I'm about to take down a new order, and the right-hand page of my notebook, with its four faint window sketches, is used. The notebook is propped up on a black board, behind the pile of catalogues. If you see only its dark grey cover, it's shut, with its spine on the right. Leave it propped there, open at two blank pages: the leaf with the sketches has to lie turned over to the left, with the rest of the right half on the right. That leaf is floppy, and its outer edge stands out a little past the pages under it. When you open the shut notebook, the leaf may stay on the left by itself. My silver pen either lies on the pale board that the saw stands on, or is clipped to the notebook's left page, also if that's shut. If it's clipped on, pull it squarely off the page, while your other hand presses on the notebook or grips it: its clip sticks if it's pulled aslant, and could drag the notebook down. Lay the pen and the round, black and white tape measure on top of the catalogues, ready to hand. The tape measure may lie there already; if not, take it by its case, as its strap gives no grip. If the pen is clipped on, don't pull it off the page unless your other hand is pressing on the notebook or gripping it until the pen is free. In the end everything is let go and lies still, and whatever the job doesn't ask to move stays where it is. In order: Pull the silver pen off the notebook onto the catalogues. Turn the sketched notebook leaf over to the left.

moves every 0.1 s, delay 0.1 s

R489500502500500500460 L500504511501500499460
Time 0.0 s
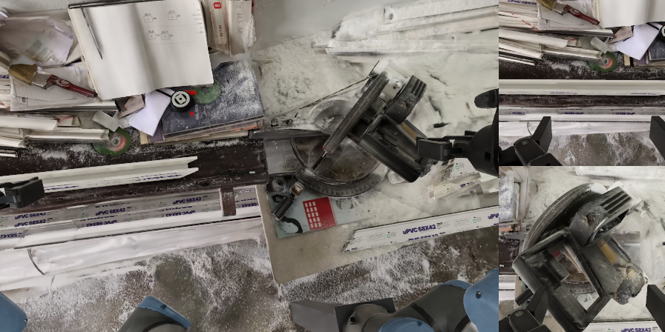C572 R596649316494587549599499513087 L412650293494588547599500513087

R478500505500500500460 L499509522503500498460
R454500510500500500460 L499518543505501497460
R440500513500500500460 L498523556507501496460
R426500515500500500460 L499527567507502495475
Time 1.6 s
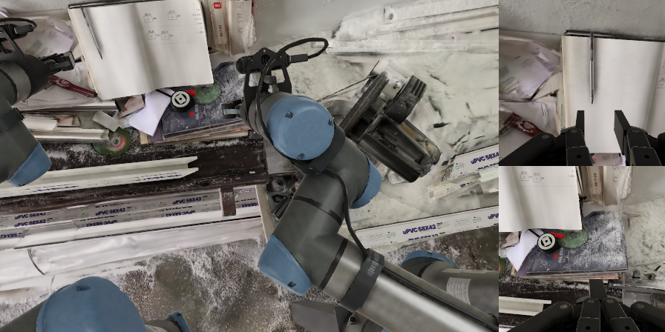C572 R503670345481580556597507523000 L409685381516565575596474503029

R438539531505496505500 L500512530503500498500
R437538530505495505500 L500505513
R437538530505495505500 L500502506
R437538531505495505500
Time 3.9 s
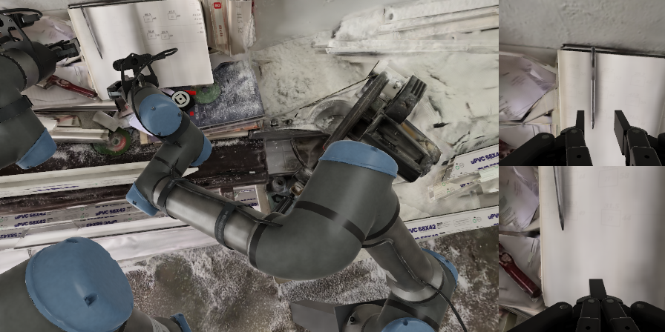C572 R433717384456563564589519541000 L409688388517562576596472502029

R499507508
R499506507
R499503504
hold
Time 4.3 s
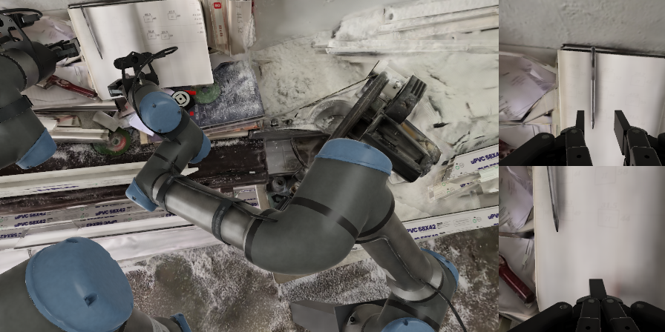C572 R433720387456563564589519541000 L409688388517562576596472502029

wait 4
R500501500
hold
R500501501
hold
R500501502
hold
hold
R500501500
hold
R500501501 L502508509
L504516519
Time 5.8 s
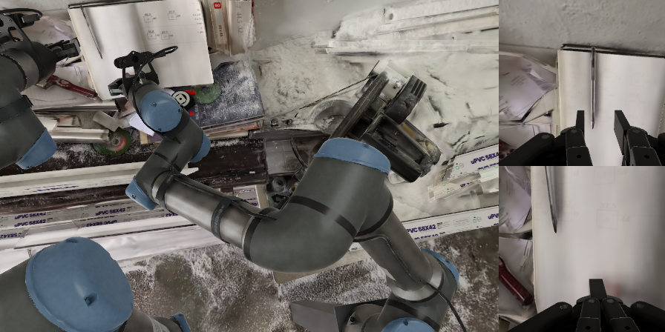C572 R432720387456563564589519541000 L409688389517562576596472502029

L507529534
L508536542
L508534538
L506526529
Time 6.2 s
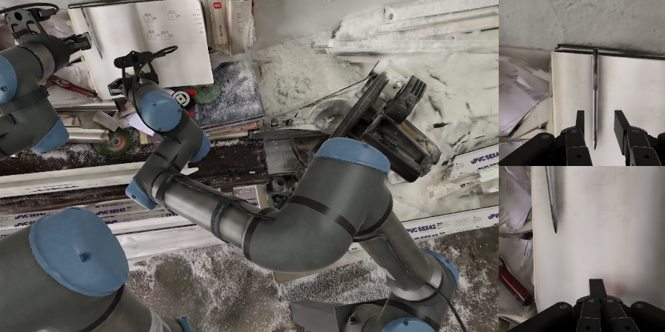C572 R432720388456563564589519541000 L411698401517562576596472502029

L504517519
L503513516
L501507508
L501504504
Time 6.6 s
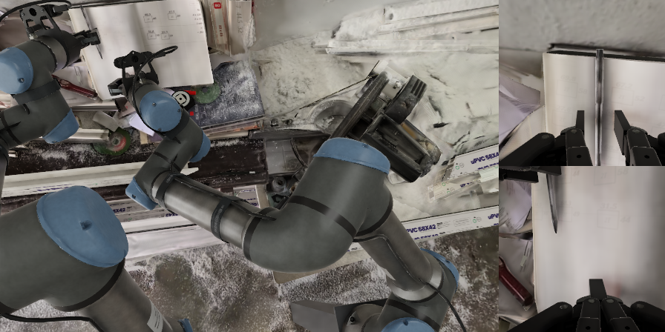C572 R432720388456563564589519541000 L413704408517562576596472502029

R501501501 L500501500501500500470
L500501500501500500470
L500502500501500500471
L499502500500500500486
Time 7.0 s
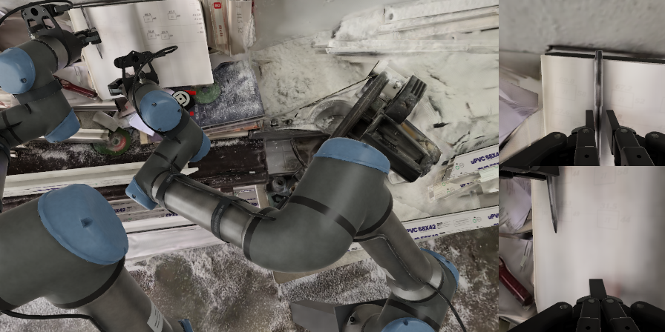C572 R432720388456563564589520541000 L413704409517562577596472501009

L500502500500500500494
L500502499500500500494
R500501501 L500502499500500500494
hold
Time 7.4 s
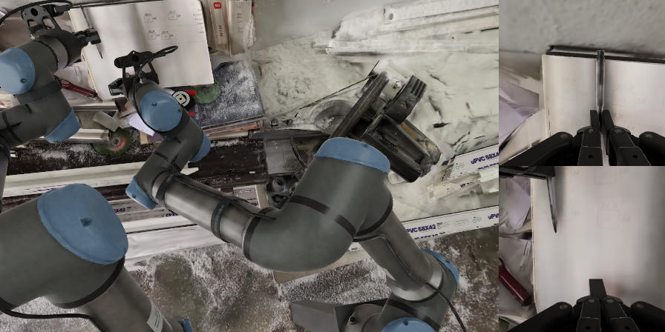C572 R432720388456563564589519541000 L413704409517561577596472501005

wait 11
L500500498
L501498496
R501500500 L501497494
L501497494
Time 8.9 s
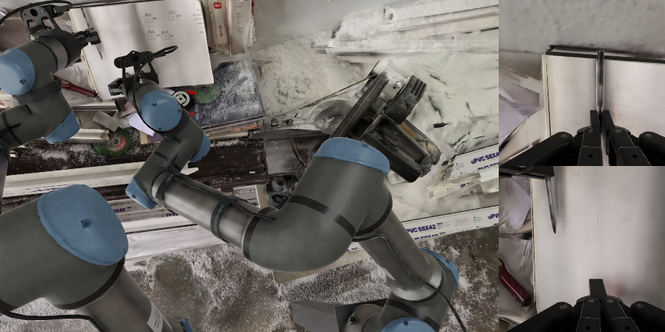C572 R432720388456563564589520541000 L413703408517561577596472501005

L500492489
L501485485
L501483483
L501485486
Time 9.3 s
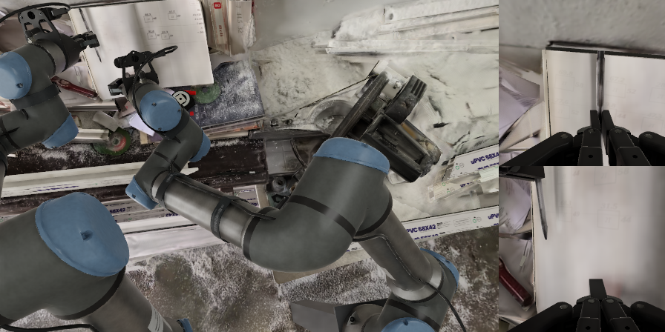C572 R432720388456563564589520541000 L414701404517562577596472502005

L500491492
L500495497
hold
hold
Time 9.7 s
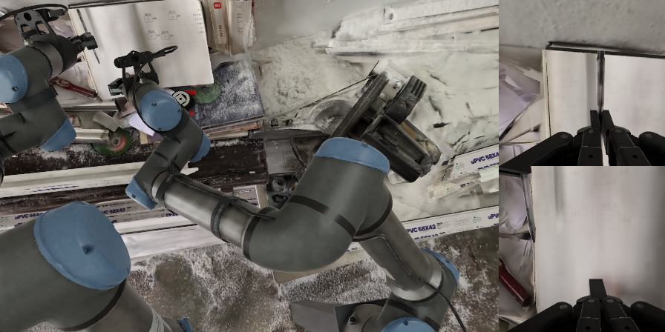C572 R432720388456563564589520541000 L414698401517562577596472502005

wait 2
R501494492
R502487484
R509480471500500500540 L502496490
R516477464501500501540 L503493479
R532484458501500501538 L510492469498496498495
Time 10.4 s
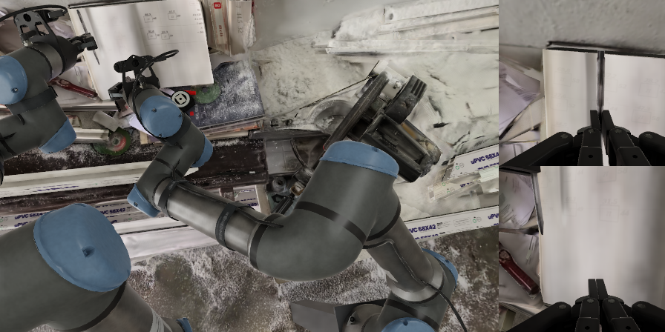C572 R435717381457563564589519541007 L414697399517562577596472501005

R543492457500500501526 L516495466495492497495
R551498456500499500515 L528503469490483494495
R552498456 L537509474487478492495
R552498456 L543515481485473490495
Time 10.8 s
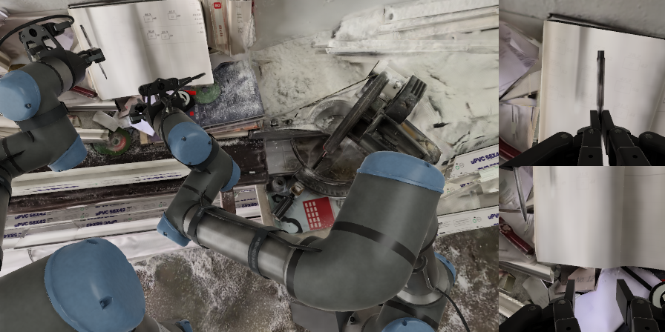C572 R451715366457563564589519541040 L421697387510567574593468517005

R552498456 L543516484485473490495
R552499456 L543517486485473490495
R552499457 L543515486486473490495
R552499457 L543515486486473490495
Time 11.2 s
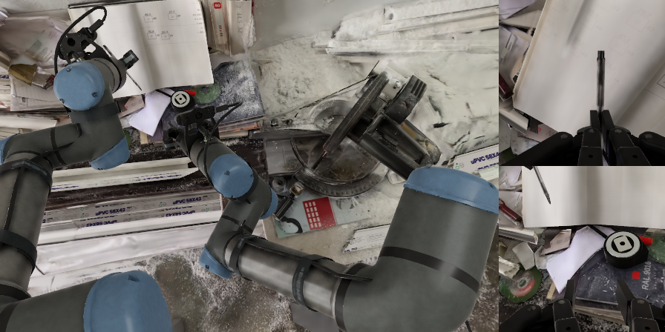C572 R471716350457563564589518542040 L437703381496580560576464554005

R552499457 L543516486485473490495
R552500456 L543517486484473490495
R552500457 L544518485485473490495
R552500457 L544518485485472490495
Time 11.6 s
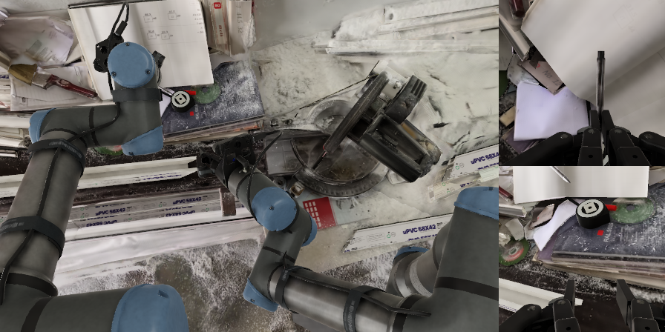C572 R491716334457563565589518542040 L453708376489591541547469582005

R552500457 L544518486485473490495
R547500461 L544517486485473490495
R542500465 L544518486485473490495
R529499475 L542520486486474490495
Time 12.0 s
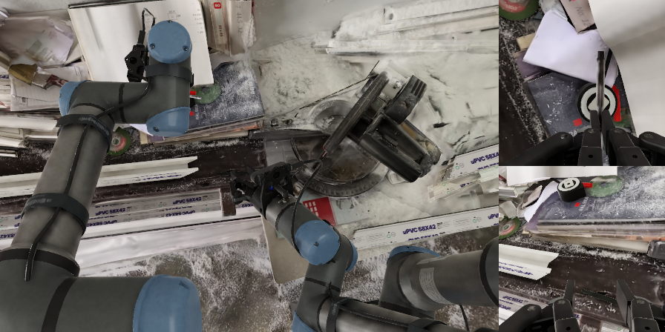C572 R510717319457563565589518542040 L469714370491598519512482598005

R520499482 L539521488486476491495
R508499492 L530527490490483493495
R503499496 L521532494493488495495
L510535496497494498495
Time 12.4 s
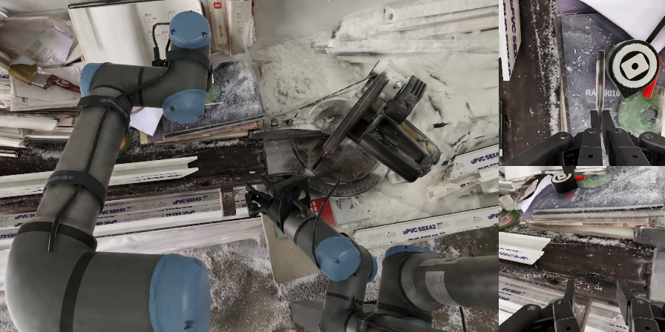C572 R517717313456563565589519542040 L483724366499600502482498598005

L505534499498497499495
L501526499
L500520500
L500511499
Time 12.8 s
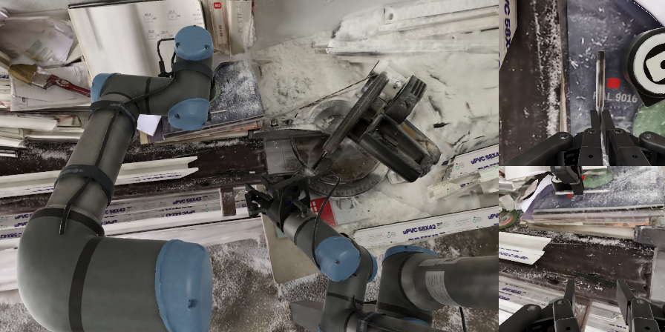C572 R517717313456563565589519542040 L484733366500600500479500598005

L500506500
L500502500500500500519
L500502500500500500519
L500502500500500500519
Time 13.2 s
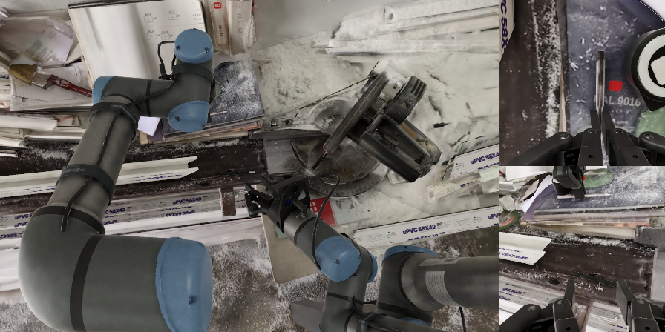C572 R517717313456563565589519542040 L484734366500600500479500598010

L500501499499500500509
hold
hold
hold
